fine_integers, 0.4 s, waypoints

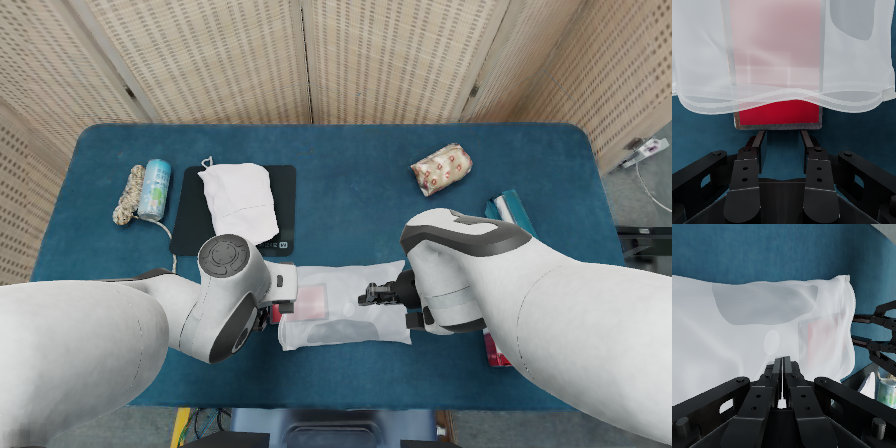R 366 -57 61, -5 68 -73, -4 73 68, 1. L 350 164 31, -2 2 -100, -100 -9 2, 30. Camera 199 -6 854, 39 2 -92, 4 -100 -1
36614,-5663,6078,854,-28951,-11418,137,35048,16351,3079,23159,-21201,-413,2967

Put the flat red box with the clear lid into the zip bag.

36605,-5673,6075,857,-28950,-11413,28,35543,14203,2479,23069,-21331,-30,2969
